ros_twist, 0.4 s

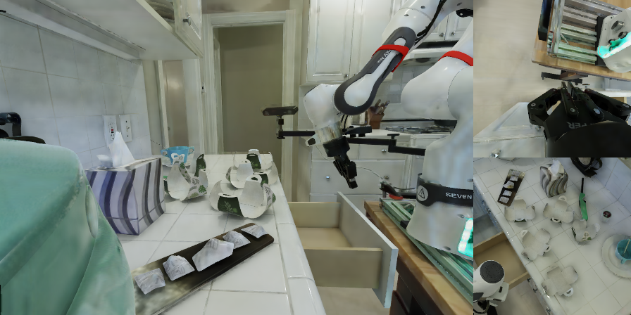R 126 -224 188, -40 11 -91, -3 99 14, 12. Camera 428 550 450, 11 -97 -21, -99 -11 -2

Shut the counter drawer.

twist: {linear: {x: -0.041, y: 0.016, z: -0.103}, angular: {x: 0.02, y: -0.01, z: -0.03}}
gripper: {position: 0.012}
